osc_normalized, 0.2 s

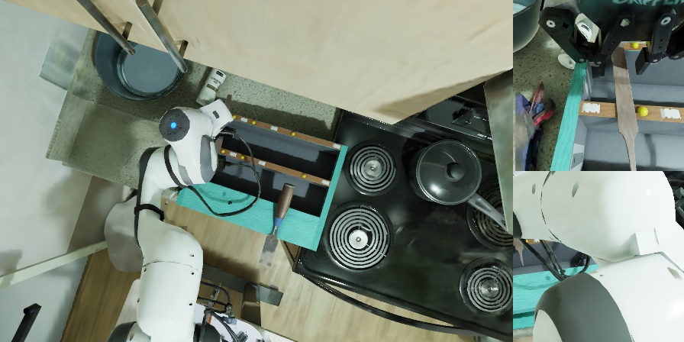R 725 175 126, 20 -13 -97, 14 -98 16, 49. Camera 597 6 1172, 4 2 -100, 35 -94 0

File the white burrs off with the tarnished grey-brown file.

[0.000, 0.000, -0.005, 0.001, 0.012, -0.005, 0.27]
